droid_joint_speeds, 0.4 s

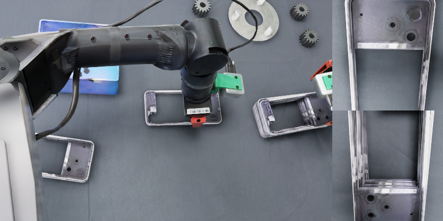R joints 27 125 -60 -9 -74 -30, 373 -263 109, -2 19 -98, 100 9 0, 93. L joints -21 166 -81 21 78 6, 398 10 54, -1 -18 -98, -100 3 0, 93. Camera 163 197 696, 31 -19 -93, -9 -98 17

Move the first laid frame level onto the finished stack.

[0.00, 0.00, 0.00, 0.00, 0.00, 0.00, 0.00, 0.02, 0.01, -0.03, 0.02, -0.01, 0.02, 0.00]
